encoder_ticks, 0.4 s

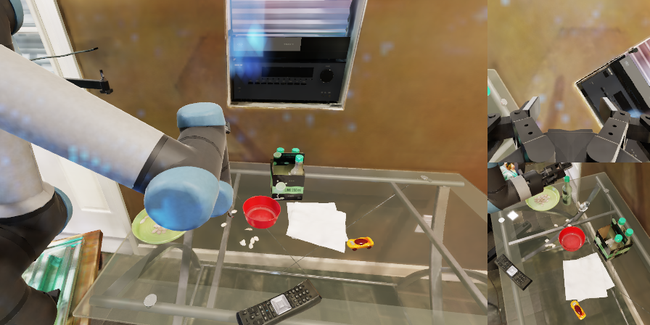R joints -203 -80 113 -37 -7 127, 497 199 279, 28 96 -1, 54 -15 83, 72. Camera 342 -405 549, 33 80 -50, 92 -39 -1
-266,1141,3335,1631,1967,3497,72

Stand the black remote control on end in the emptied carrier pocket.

-395,1167,3359,1866,2245,3523,72
